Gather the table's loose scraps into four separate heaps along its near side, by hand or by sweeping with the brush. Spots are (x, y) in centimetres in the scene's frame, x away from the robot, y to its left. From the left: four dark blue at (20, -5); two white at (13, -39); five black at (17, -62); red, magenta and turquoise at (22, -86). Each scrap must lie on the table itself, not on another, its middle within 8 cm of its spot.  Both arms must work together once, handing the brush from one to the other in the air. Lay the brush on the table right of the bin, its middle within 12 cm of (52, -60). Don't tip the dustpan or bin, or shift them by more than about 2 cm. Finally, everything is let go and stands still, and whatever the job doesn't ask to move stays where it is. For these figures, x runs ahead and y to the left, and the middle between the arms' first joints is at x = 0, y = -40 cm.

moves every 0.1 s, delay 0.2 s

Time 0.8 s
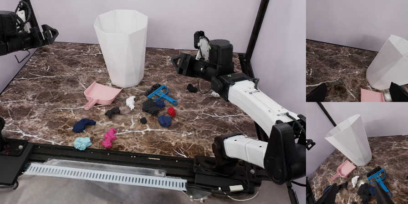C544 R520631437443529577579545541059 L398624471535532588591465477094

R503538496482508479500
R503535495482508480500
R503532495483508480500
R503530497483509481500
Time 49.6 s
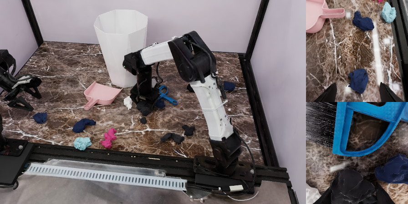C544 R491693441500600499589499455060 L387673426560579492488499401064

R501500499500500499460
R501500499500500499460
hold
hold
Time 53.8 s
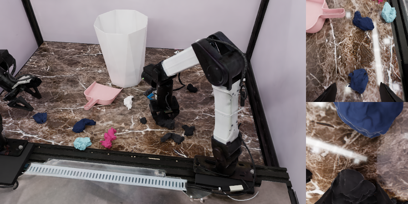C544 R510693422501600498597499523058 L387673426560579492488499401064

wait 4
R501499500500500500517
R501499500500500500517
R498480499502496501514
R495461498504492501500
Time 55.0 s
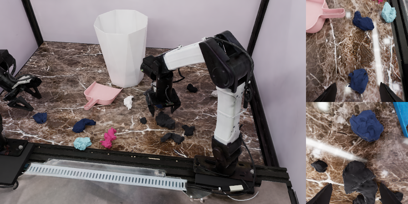C544 R507682425497600505596501527074 L387673426560579492488499401064

R478494486503485499500
R485496491503490499500
R486499493503492500500
R488501494503492500500
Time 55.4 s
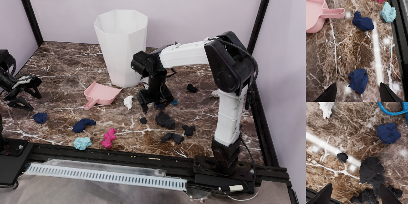C544 R499676421494599510591501542074 L387673426560579492488499401064

R486502494503492500500
R485502494502492500500
R485502496503493501500
R484502497503493501500
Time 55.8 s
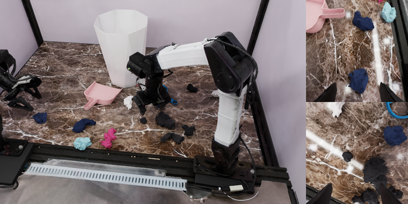C544 R497676420494599511588500547074 L387673426560579492488499401064

R484503498503494501500
R485504498502494501500
R488504499502495501500
R490505499501496501500
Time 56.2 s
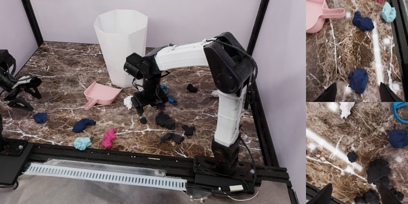C544 R494675419493599513586499551074 L387673426560579492488499401064

R492506498501497500500
R493506498
R493506497
R493506497
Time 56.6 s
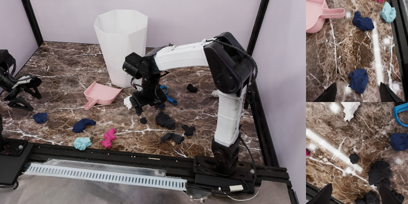C544 R493675419492599514585500552074 L387673426560579492488499401064

R494506498
R497504499
R499502500
hold
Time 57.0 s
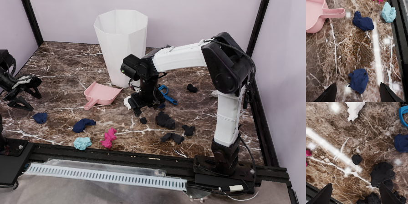C544 R492676419492599514584499554074 L387673426560579492488499401064

hold
hold
hold
R498508507495495496475
R495517514491490493475
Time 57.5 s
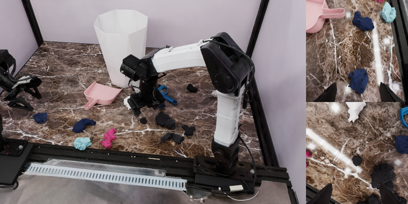C544 R491676419491599515584499554074 L387673426560579492488499401064

R495526515487487490483
R500529509485486490500
R507523501486488492500
R507516496490492495500
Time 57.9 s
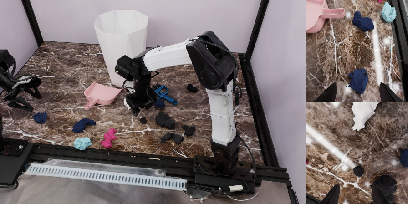C544 R487682423496599510579497561050 L387673426560579492488499401064

R506512495493496498500
R505510496495499499500
R505511497495500500500
R505512497496501500500
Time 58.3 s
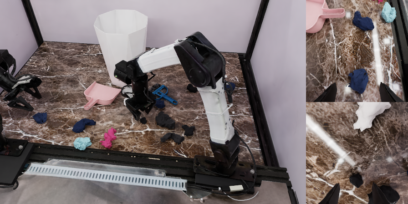C544 R488688424502600503573496568050 L387673426560579492488499401064

R506513497496501500500
R507515496496501500500
R508515496495502499500
R508512496495502499500
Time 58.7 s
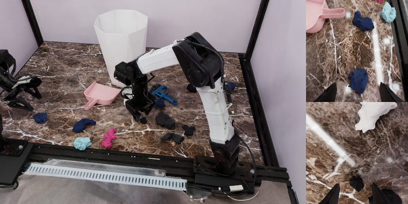C544 R487690424502600503572497569050 L387673426560579492488499401064

R507509496496502499500
R507506496496502500500
R507505496496502500500
R508505496496502499500
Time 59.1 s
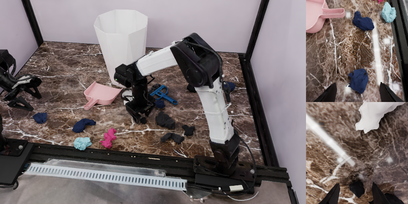C544 R487692424502600503572497570050 L387673426560579492488499401064

R508504496496502499500
R505503497497501499500
R503502497
R502501497
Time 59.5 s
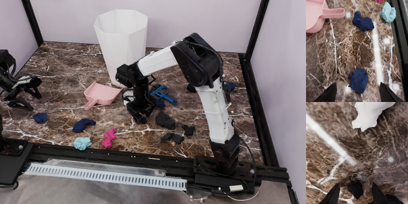C544 R488692424501600501573498568050 L387673426560579492488499401064

R502501498
R502501498
R502500498
R502500499
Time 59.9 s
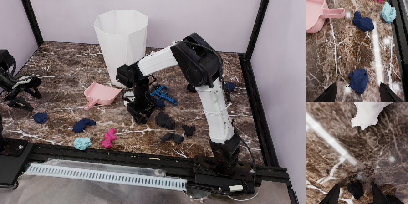C544 R489693424501600500573499568050 L387673426560579492488499401064

hold
hold
hold
hold
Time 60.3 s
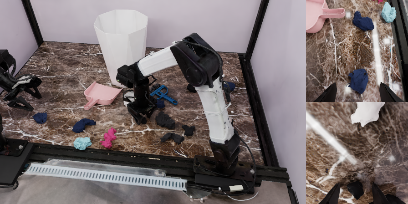C544 R489693423502600499573499568050 L387673426560579492488499401064

hold
R499500501501500501460
R499499501501500501460
R499500501501500501464
R499499501501500501480
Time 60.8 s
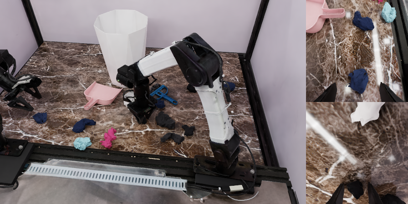C544 R489693423502600499573499568029 L387673426560579492488499401064

R499499501501500501480
R499499501501500501480
hold
hold
hold
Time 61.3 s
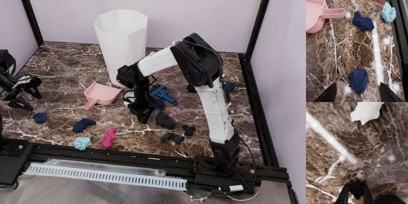C544 R489693423502600499573499568021 L387673426560579492488499401064

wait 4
R500478499500502500504
R501458499
R508442492500505500500
R513430488501507501500
R524443478501509501500
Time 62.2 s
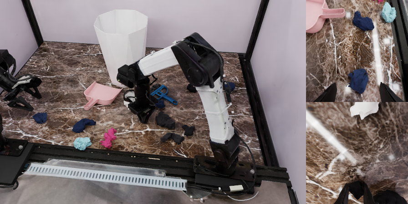C544 R490690422503600498573499568021 L387673426560579492488499401064

R532461470499509500500
R534481468498509498500
R535503466497508496500
R530515470497508497500
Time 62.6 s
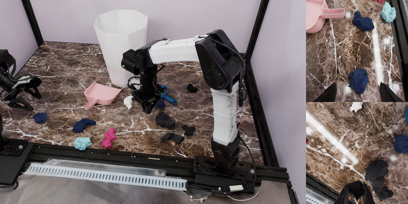C544 R496674418499600502577500564021 L387673426560579492488499401064

R525520476499508498500
R512523487501507501500
R501522496502507503500
R494522502503506504500
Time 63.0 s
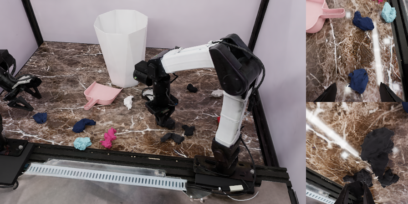C544 R508679407505600496581498559021 L387673426560579492488499401064

R492514504503505503500
R492513504502503502500
R492512504501503502500
R494515502
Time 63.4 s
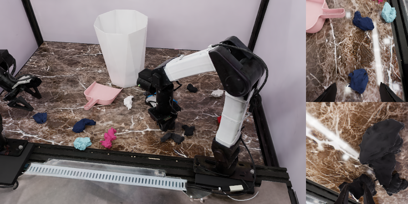C544 R509684406503600498583499556021 L387673426560579492488499401064

R496516500
R496515500
R496513501
R496513501
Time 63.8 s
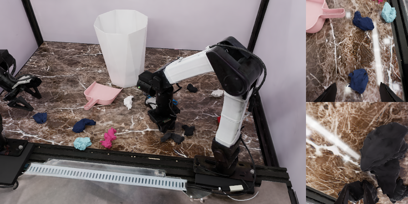C544 R509688407501600499583499555021 L387673426560579492488499401064

R497512501
R497510500
R497507500
R497505500
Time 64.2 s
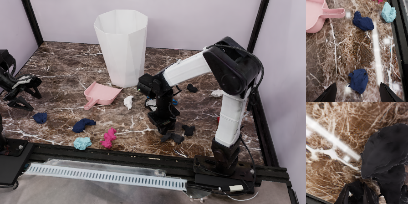C544 R509690407501600500583499555021 L387673426560579492488499401064

R498504500
R499504499
R499504499
R499503499
